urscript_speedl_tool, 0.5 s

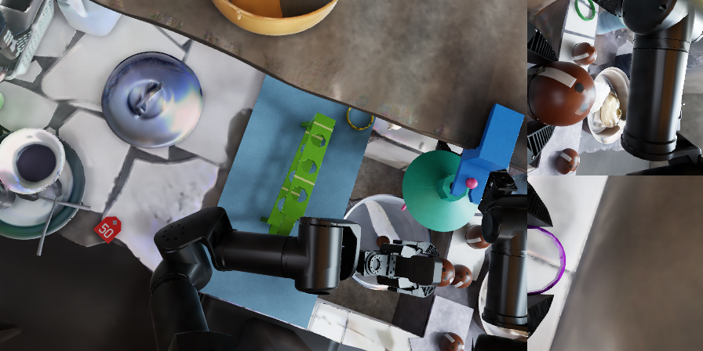R 621 1144 246, -2 74 67, 100 1 1, 67. L 475 995 -64, 85 51 -11, -14 2 -99, 60. Camera 1380, 12 98 13, 99 -12 0

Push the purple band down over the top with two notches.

speedl(in_tool([0.158, -0.247, -0.246, 1.14, 0.45, 0.13]), a=5) # right
rq_move(184) # right
speedl(in_tool([0.000, 0.000, 0.000, 0.00, 0.00, 0.00]), a=5) # left
rq_move(205) # left
